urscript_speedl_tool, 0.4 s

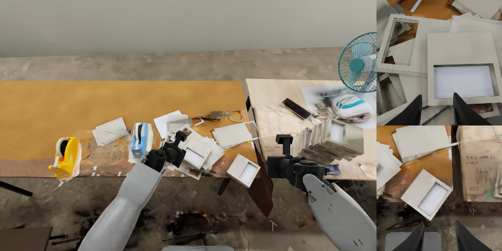R 302 632 262, 1 85 53, 100 0 -1, 35. L -34 770 375, 39 75 53, 81 -1 -58, 34. Base. Head 0 56. Camera 887, 0 83 56, 100 0 0

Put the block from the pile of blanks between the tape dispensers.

speedl(in_tool([0.000, 0.000, 0.000, 0.00, 0.00, 0.00]), a=5) # right
rq_move(154) # right
speedl(in_tool([-0.008, -0.004, 0.013, 0.01, -0.02, -0.01]), a=5) # left
rq_move(155) # left
set_base([0.000, 0.000, 0.000])
set_head([0.00, 0.00])
